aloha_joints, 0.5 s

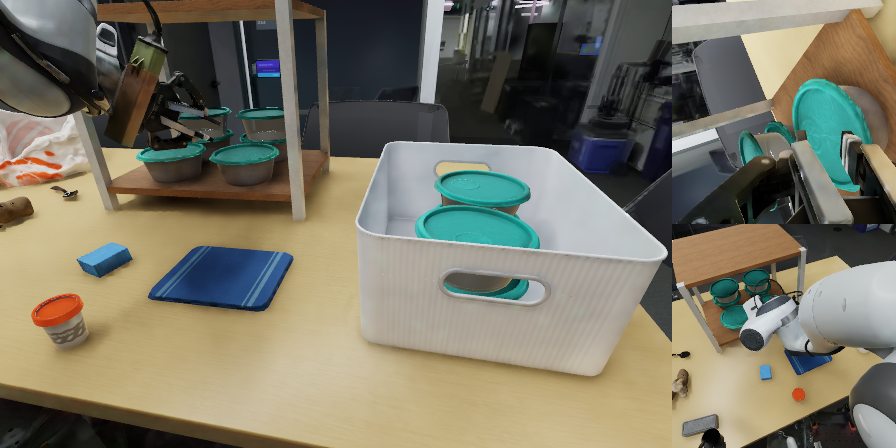R joints 17 1 15 -133 -102 146 44, 571 272 197, 86 -10 -51, -48 20 -85, 30. Camera 174 -316 338, 71 54 -46, 59 -80 -2
[0.294, 0.023, 0.268, -2.318, -1.787, 2.554, 0.773, 0.34]

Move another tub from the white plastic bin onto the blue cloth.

[0.238, -0.259, 0.070, -2.464, -0.935, 2.563, 0.368, 0.34]
